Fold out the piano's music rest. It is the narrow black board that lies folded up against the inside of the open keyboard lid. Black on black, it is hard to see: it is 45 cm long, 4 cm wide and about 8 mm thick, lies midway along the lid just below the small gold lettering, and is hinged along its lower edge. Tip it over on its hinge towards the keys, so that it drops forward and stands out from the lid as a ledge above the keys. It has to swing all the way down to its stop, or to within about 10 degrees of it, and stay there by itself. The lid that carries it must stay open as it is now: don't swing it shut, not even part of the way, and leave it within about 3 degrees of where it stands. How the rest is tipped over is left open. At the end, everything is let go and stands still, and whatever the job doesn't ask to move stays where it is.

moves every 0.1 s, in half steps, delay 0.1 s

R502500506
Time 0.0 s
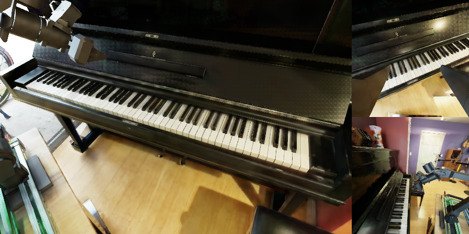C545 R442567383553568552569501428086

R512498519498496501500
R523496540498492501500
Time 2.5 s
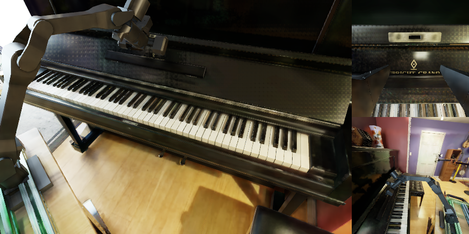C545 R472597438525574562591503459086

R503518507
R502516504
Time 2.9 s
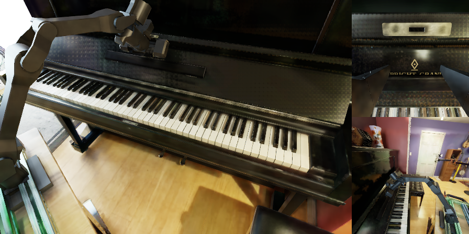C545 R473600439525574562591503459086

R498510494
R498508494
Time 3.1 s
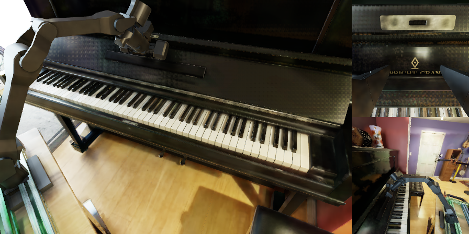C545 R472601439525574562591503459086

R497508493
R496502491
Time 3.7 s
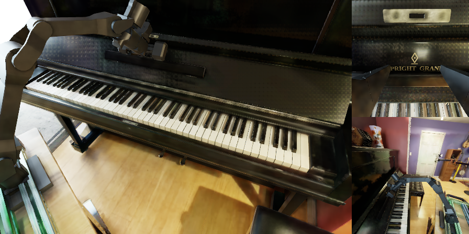C545 R471600436526574562591503459086

R492496482
R488498477
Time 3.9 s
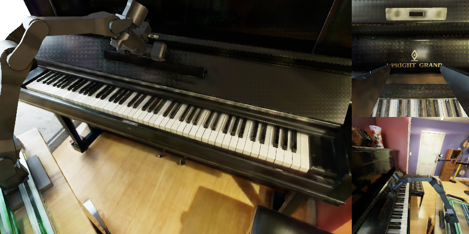C545 R470600434526574562591503459086

R487500475
R489498474
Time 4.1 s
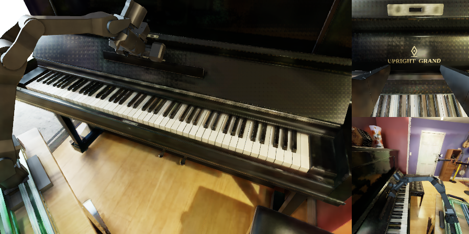C545 R469599432525574562591503459086

R489492474
R487492475
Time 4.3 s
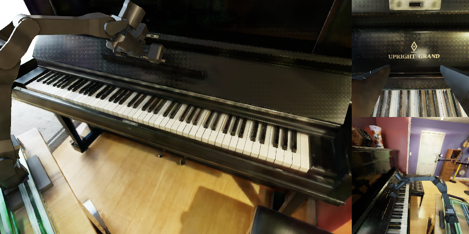C545 R468599429525574562591503459086

R480476458
R474460444
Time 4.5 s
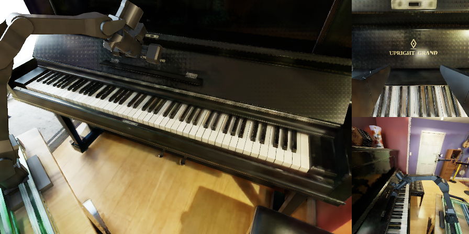C545 R466597426525574562591503459086

R475450441
R475452445
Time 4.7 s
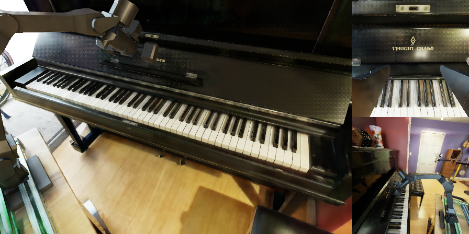C545 R464591419526574562591503459086

R485474469
R494492490
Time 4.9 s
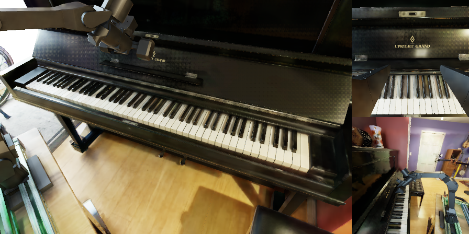C545 R462587415526574563591503459086

R498502501
hold
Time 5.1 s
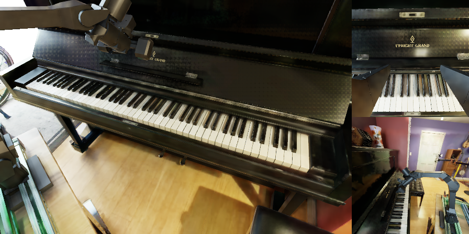C545 R462587415526574562591503459086

hold
hold
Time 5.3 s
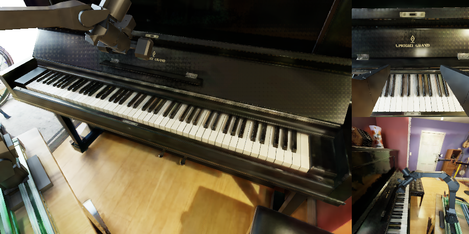C545 R462587415526574562591503459086

hold
hold
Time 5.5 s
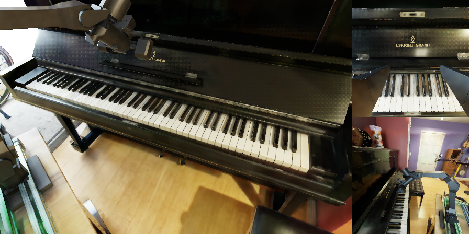C545 R462587415526574562591503459086

hold
hold
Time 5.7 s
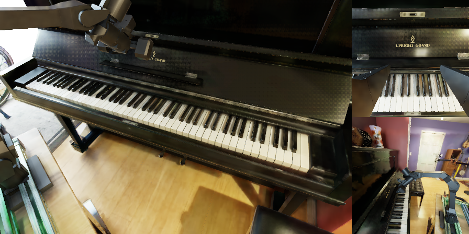C545 R462587415526574562591503459086

hold
hold
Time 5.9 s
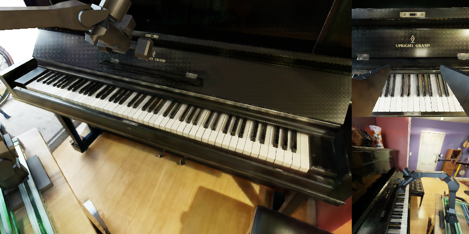C545 R462587415526574562591503459086

hold
hold
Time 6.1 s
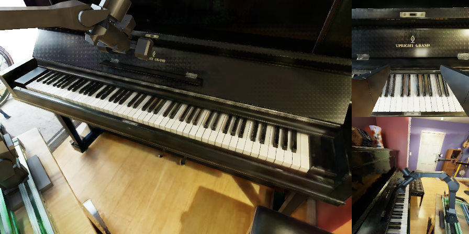C545 R462587415526574562591503459086

hold
hold
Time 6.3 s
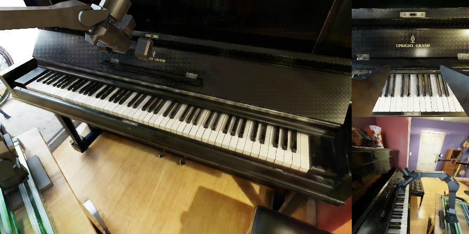C545 R462587415526574562591503459086

done
